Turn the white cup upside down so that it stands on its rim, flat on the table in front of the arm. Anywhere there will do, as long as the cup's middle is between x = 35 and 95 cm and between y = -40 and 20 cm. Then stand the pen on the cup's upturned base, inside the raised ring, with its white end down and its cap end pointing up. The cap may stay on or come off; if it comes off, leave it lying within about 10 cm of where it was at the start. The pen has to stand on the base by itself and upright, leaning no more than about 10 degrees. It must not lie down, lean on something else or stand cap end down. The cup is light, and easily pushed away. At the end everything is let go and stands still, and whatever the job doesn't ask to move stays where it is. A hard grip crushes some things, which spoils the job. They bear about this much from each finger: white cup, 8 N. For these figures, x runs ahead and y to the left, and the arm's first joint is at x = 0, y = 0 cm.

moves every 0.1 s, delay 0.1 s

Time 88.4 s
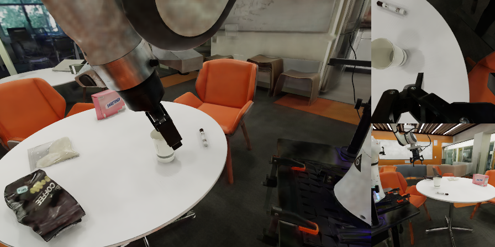C529 R489563344525589537549521415089e578447331

R479530527515482482500
R479530526515481482500
R479530526515481482500
R479530527515481482500
R480530528515482483500
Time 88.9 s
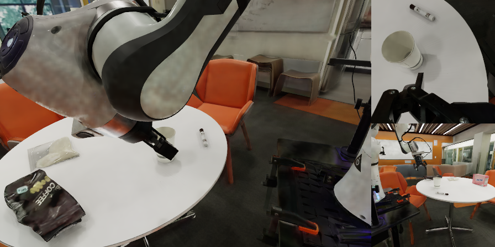C529 R483575354531575559571523434089e560457332

R480529529516482483500
R481529529516482483500
R481529529516482482500
R482530528516482482500
R482530528516482483500
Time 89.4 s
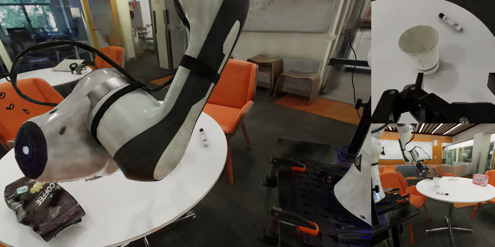C529 R478588364528556578588517456089e546469330

R483530528516482483500
R485527525515483484500
R488520520512487487500
R490515516510491491500
R491510514507494493500
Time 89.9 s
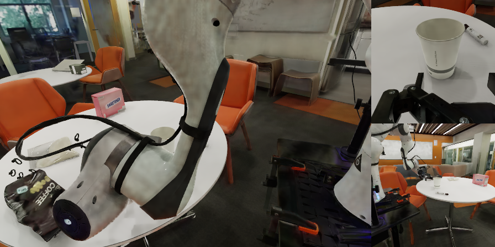C529 R475600373520538590597506476089e537481327

R492507513506495495500
R493506511505496496500
R494505510504496497500
R494505508504496497500
R494505507503497497500
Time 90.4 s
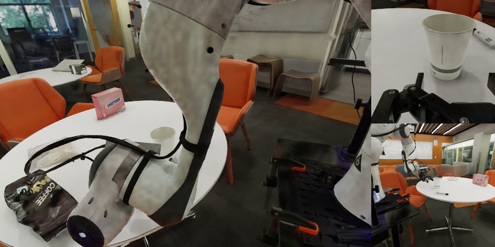C529 R474604377517533593598502481089e534487327

R494505507503497497500
R494505507503497497500
R495503506503497498500
R495501504502497498500
R495499502502498499500
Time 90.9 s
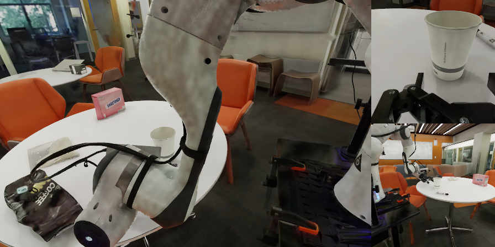C529 R474606378516531594599501483089e533489327

R495498501
R495498501
R496498502
R497499502
R498500501
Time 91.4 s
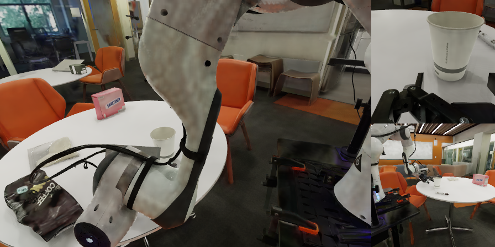C529 R473606379515530594599501484089e533489326

hold
hold
hold
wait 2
R505506513
R510511524
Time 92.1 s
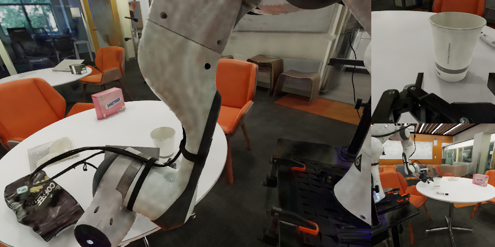C529 R472606379515529595599500485089e533490326

R510512524
R512512527
R512510526
R511507523
R511505520
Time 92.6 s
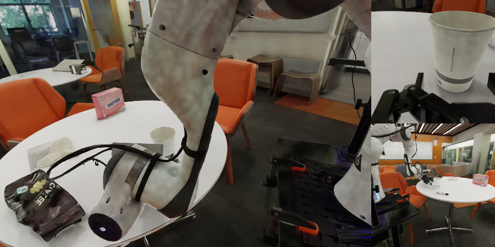C529 R474609388515527595599499485089e532492328

R510504516
R510503513
R509502511
R509502507
R509502507
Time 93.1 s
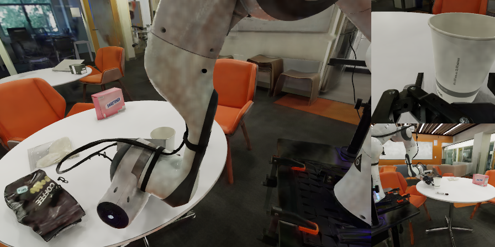C529 R475610394515527595599498485089e532492330

R509501507
R509501509
R509501508498500502500
R508501505498500502500
R508501502498500502500
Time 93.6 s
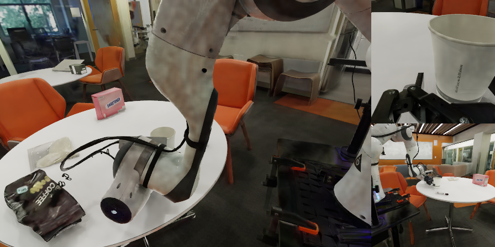C529 R475610397515527595599498485089e532492331

R508501500498500502500
R507501499498500502500
R507501499498500502500
R507500499498501502500
R506498500
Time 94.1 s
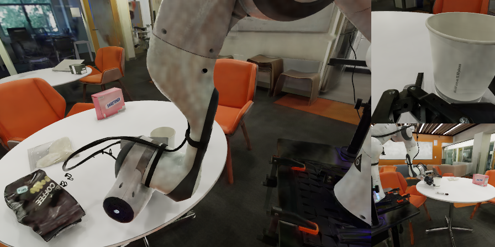C529 R476611398515528595599499485089e532491332

R503497499
R501497499
R500498498
hold
hold
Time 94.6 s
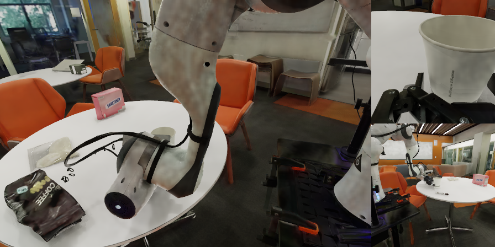C529 R477610398515529594599500484089e533490332

R500502500
hold
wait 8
R499501500500500500486
R499501500500500500486
R499500500500500500489
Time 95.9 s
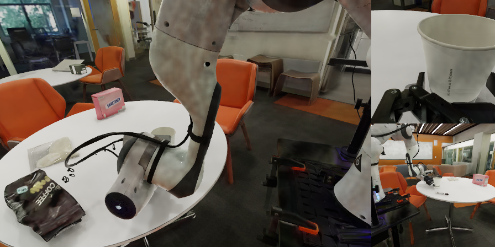C529 R478610397515529594599499484081e533489333

hold
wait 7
R499490500
R500479500
R500457500
R501436500
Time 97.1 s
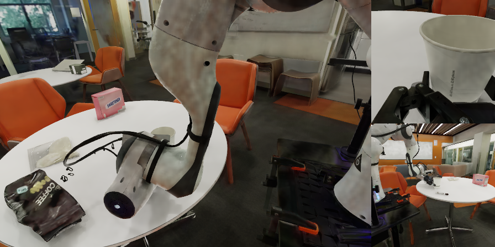C529 R477609398515529594599500484074e533488333

R504442499503506520500
R509457498506513541500
R515476497508519558500
R517490497510522566500
R516496497511523569500
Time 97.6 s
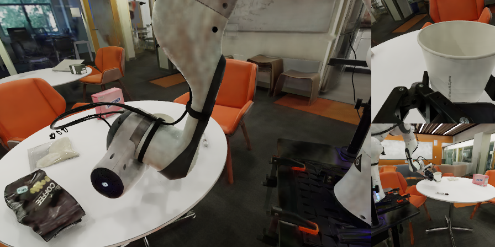C529 R473594398514529595588540475074e538480332

R513497497511523571500
R511497496511523572500
R509497497510523572500
R509497497510523573500
R509497498510523572500
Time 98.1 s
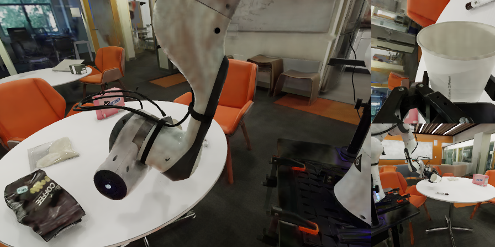C529 R475594398514528595513594470075e538480330

R509497498511523572500
R509497498511523572500
R509498497511523572500
R509499497510522572500
R508499498510522572500
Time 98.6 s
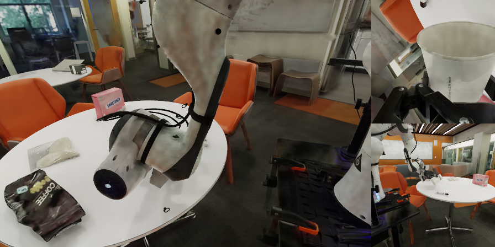C529 R475594398514528595425566491075e538480327

R509499498510523572500
R509499498507517550500
R508499498504510529500
R508500498501505512500
R508500498500503505500
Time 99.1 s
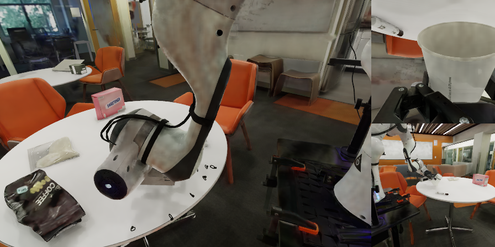C529 R475593398514528595401503513075e539480325

R508500499
R508500499
R506500498
R505500498
R503499498
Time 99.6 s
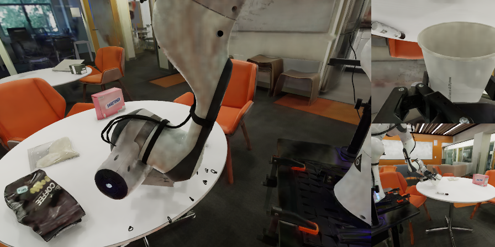C529 R477594398515529595401500516075e539480324

R502499499
R501498500
R500498501
R500498501
hold
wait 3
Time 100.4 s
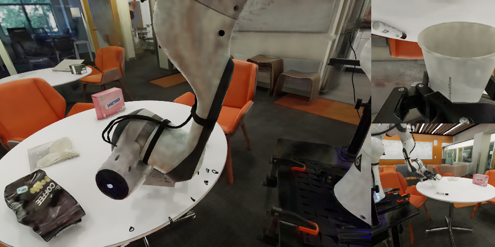C529 R477594397515529595401500516075e539479323

hold
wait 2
R500509501499500501500
R500517501499500503500
R500521501500500504500
R499523501500500504500
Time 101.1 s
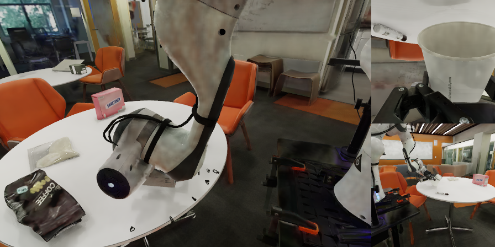C529 R478595397515530594401499516075e539479323

R497520497501500503500
R496515493
R494512489
R492510485e494514485
R491510484e494515483
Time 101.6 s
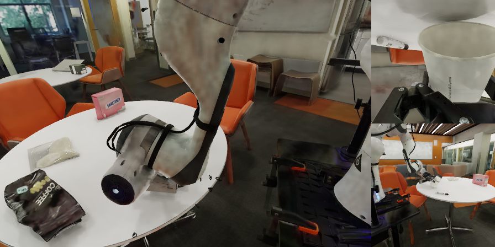C529 R478599395514532594401498516075e538481323

R491511484503500501500
R491511489503500501500
R492511492503500501500
R492510495503501501500
R492509496503501501500
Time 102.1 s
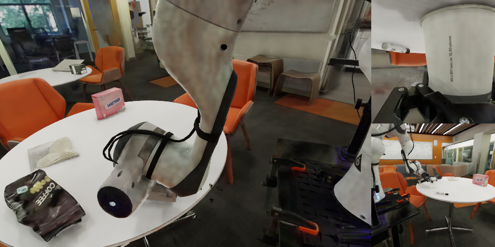C529 R478601390513533594401498515075e538482319

R492509495503501502500e493517485
R492509493503501501500e494517483
R492507494504500501500
R491506496504500501500
R492506499503500501514
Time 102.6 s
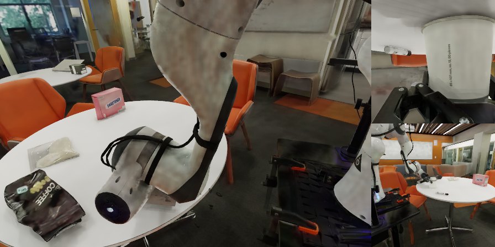C529 R478603388514532594401497515075e537483317

R492505501503500501514
R493505502503500501511
R493505502
R494505501
R495504500
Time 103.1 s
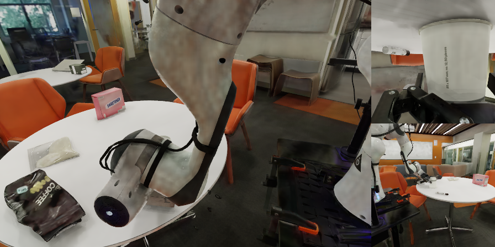C529 R477603388513531594401497515089e537485315

R497502499
hold
R501498500
R502496501
R503496501
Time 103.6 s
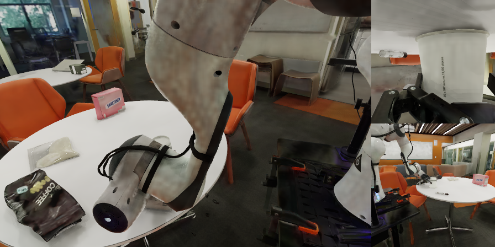C529 R475605388513530595401496515089e536488314

R503497500
R502497499
R502498499
R502498499
R502498499
R501499498
R501499498
R502499499
R502499499
R502500499
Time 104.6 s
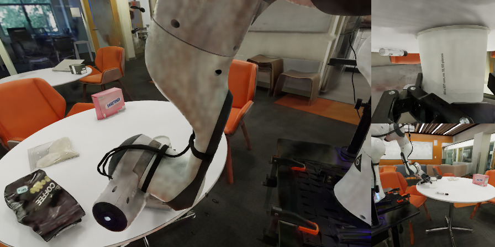C529 R475604388513529595401495515089e536487314

R502500499
R502500499
R503500499
R502500499
hold
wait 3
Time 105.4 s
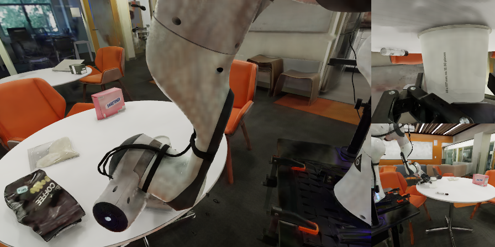C529 R476604388513530595401496515089e536486314

hold
R500485500
R501469499
R502455500492499500500
R504446500484498500500
R508443505476496500500
R514445511471495500500
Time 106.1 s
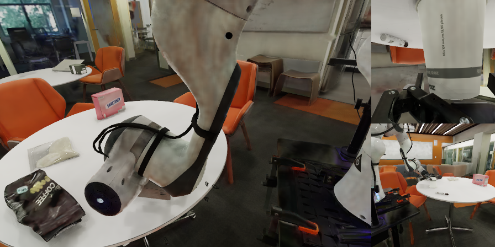C529 R475593387513535593401496515089e542477317

R521451519468495500500
R527456523468495500500
R530466526469495501500
R531474528470494501500
R523484520478495501500
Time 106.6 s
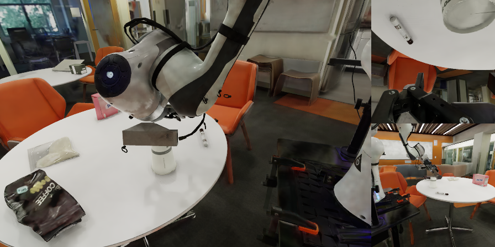C529 R481575396510565575401501512089e563455331

R523492522479495501500
R522497524478495501500
R516501520482495501500
R518503528481495502500
R520505531479495502500
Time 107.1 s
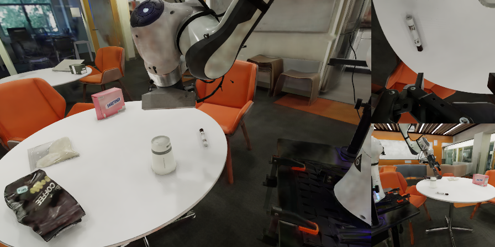C529 R491572404508583555400504508089e577448339

R515505525483496502500
R517509529482496502470
R518513530480495502470
R513512524484495502473
R514517529483495502482
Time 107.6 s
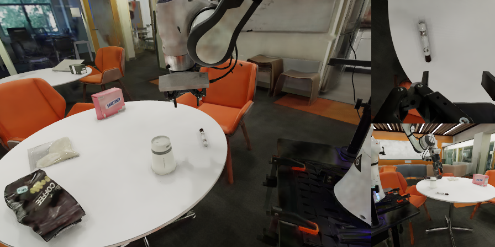C529 R499575413506595532400505504071e580447344

R514524531482495502492
R509523526485496501500
R508529530485496501500
R507534530483496500500
R502529525485497500500
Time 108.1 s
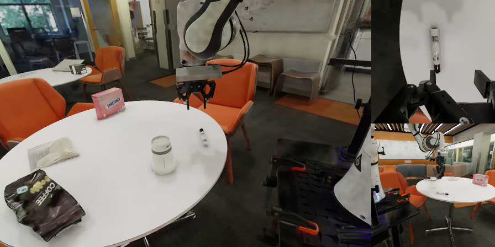C529 R508582419502600509400502499058e579449349

R503535526483496499500
R504539524481496499500
R501534521485496499500
R501540520483497500500
R500545517481496500500
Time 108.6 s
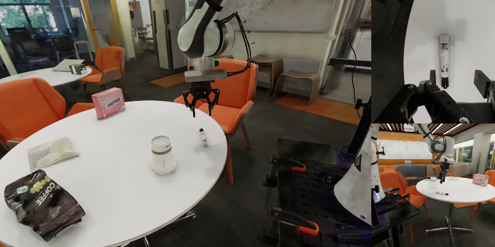C529 R513592422502599486400501495058e572455358

R498538514484497500500
R497540514488498500500
R496539511491498499500
R495535508493498499500
R495532507495499499500
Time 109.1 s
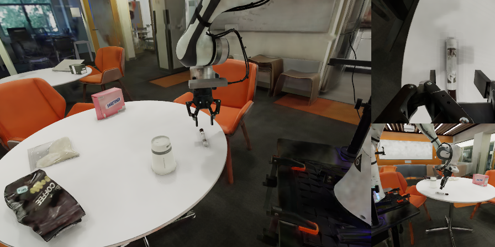C529 R515604423503595469400500492058e566464368

R496529507
R497525508
R497522508
R497518510
R496517511
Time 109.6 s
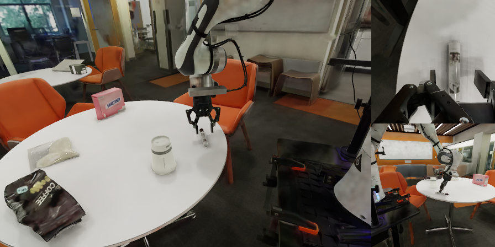C529 R515611420504593464400501491058e563468371

R496517511
R496519511
R496520511
R497518512
R497515513
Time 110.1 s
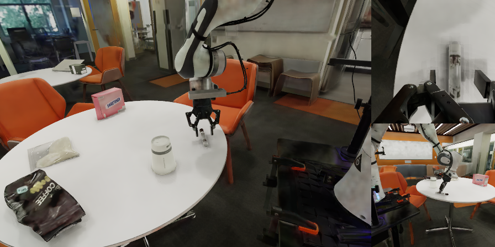C529 R515613419504593464400501490058e562469372

R497513513
R497511514
R497511514
R497511514
R497510512
